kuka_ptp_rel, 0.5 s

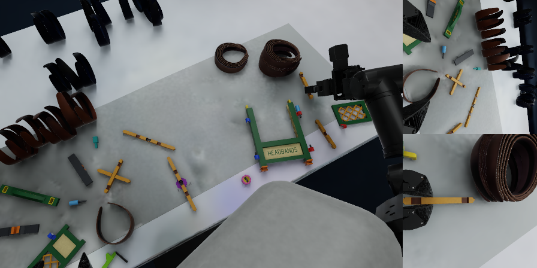R joints -10 -45 -13 -77 -38 64 6, 452 -606 39, 48 -13 -87, -27 -96 0, 11. L joints 57 8 49 -160 28 48 -33, 267 336 225, 78 -23 -59, -28 -96 0, 92. Camera 165 21 872, 34 -17 -93, -44 -90 0

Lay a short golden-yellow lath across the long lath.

R: PTP_REL {A1 -0.09, A2 -0.11, A3 0.02, A4 0.03, A5 -0.06, A6 0.05, A7 -0.01}
R: GRIP(0.0)
